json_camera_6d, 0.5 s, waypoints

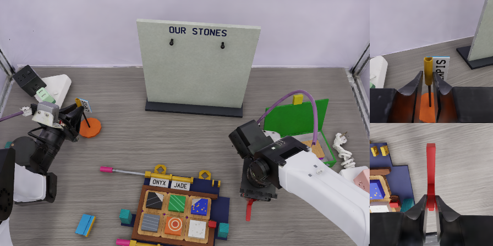R 160 173 809, 6 29 95, 98 15 -11, 10. L -288 -40 899, 34 -86 38, 94 30 -17, 12. Camera 861, 1 -54 -84
{"right": {"position": [0.160, 0.173, 0.809], "rotation": [0.175, -0.944, 0.280, 0.983, 0.150, -0.106], "gripper": 0.010}, "left": {"position": [-0.288, -0.040, 0.899], "rotation": [-0.030, -0.414, -0.910, 0.939, 0.301, -0.168], "gripper": 0.012}}

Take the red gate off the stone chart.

{"right": {"position": [0.216, 0.213, 0.801], "rotation": [0.145, -0.919, 0.366, 0.989, 0.125, -0.075], "gripper": 0.000}, "left": {"position": [-0.288, -0.039, 0.902], "rotation": [-0.030, -0.431, -0.902, 0.938, 0.299, -0.173], "gripper": 0.000}}
